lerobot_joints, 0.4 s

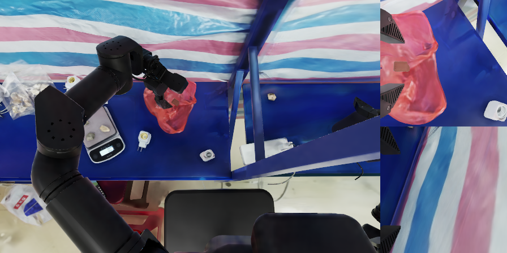R joints 2 -22 -34 -119 10 56 68, 484 -440 158, 75 32 -58, 38 -92 -2, 108. L joints 78 136 52 -74 24 -16 -57, 492 213 81, -3 -29 -96, -82 56 -14, 65. Camera 172 155 951, 23 0 -97, 0 -100 0
{"right_j1.pos": 2.3, "right_j2.pos": -22.3, "right_j3.pos": -34.4, "right_j4.pos": -119.3, "right_j5.pos": 9.5, "right_j6.pos": 56.1, "right_j7.pos": 67.9, "right_grip.pos": 100, "left_j1.pos": 78.0, "left_j2.pos": 136.1, "left_j3.pos": 52.1, "left_j4.pos": -74.3, "left_j5.pos": 24.1, "left_j6.pos": -16.2, "left_j7.pos": -56.9, "left_grip.pos": 61}

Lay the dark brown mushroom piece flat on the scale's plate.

{"right_j1.pos": 2.3, "right_j2.pos": -22.3, "right_j3.pos": -34.4, "right_j4.pos": -119.3, "right_j5.pos": 9.5, "right_j6.pos": 56.1, "right_j7.pos": 67.9, "right_grip.pos": 100, "left_j1.pos": 85.2, "left_j2.pos": 140.3, "left_j3.pos": 52.5, "left_j4.pos": -64.7, "left_j5.pos": 22.5, "left_j6.pos": -22.4, "left_j7.pos": -53.9, "left_grip.pos": 31}
